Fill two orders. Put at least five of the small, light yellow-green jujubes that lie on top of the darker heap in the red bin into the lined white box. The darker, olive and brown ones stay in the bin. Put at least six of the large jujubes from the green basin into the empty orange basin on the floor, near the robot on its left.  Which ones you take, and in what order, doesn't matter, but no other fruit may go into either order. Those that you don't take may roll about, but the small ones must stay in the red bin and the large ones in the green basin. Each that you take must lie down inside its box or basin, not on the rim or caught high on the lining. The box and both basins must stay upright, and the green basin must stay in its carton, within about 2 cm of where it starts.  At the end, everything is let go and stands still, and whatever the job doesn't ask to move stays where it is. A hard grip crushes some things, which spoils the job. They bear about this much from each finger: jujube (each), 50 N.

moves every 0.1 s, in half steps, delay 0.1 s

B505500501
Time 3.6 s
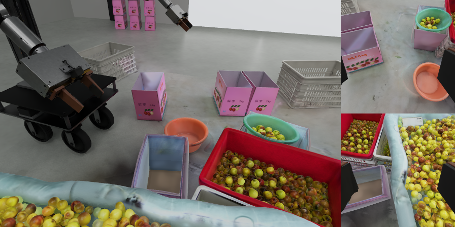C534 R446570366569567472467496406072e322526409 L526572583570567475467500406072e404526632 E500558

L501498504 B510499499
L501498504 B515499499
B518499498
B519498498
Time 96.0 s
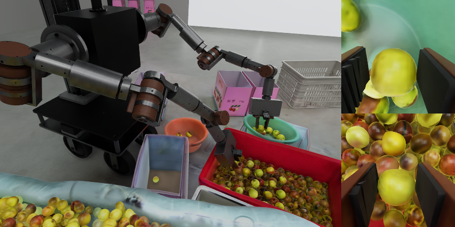C534 R572682415553584493465515407032e484569390 L617670467494593465401498512036e559595538 E500558

R501484497 L502488499
R502494499
hold
hold
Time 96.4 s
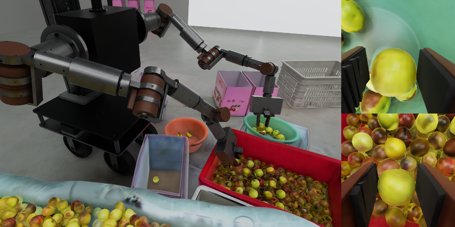C534 R573679414553584493465514407032e484566389 L617668467494593465401498512036e560595539 E500558

hold
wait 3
R496490500501500502500 L494492507502502499500
R491480500500498504500 L491484513502506499500
R491476500500496504500 L490482511501506497500
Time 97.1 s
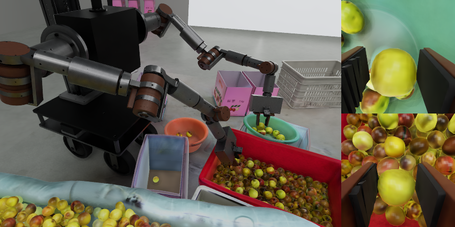C534 R572678414552585493465514407032e485564389 L616666468493594465401498513036e560596540 E500558

R491474500500498504500 L489484514503506496500
R489474501500498504500 L489484514503506496500
R491474500500496504500 L489486514504504498500
R488476499500498504500 L488486512504506498500
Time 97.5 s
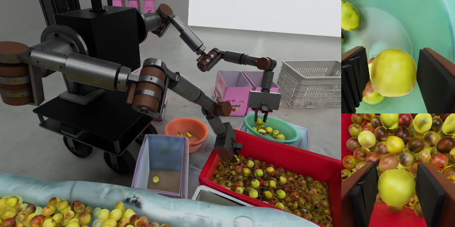C534 R569673414549587494467513406032e485558386 L614663471494594467402499517036e559600544 E500558

R487478502500498504500 L487486515503506496500
R486476502500498504500 L487486515501506497500
R487476502500498504500 L487488515502506499500
R487476502500496504500 L486486513504504498500
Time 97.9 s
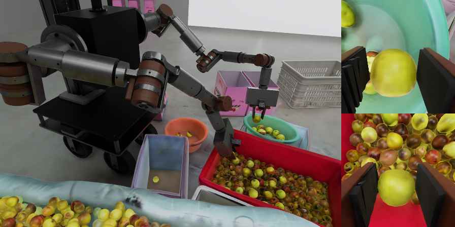C534 R566668415546589495468511406032e485552383 L611659474494595470402501522036e559602547 E500558

R487478502500498504500 L486486513503504496500
R485478501500498504500 L484490514503506496500
R481480502500498504500 L483492515504506498500
R481482502500498504500 L483492515501506497500
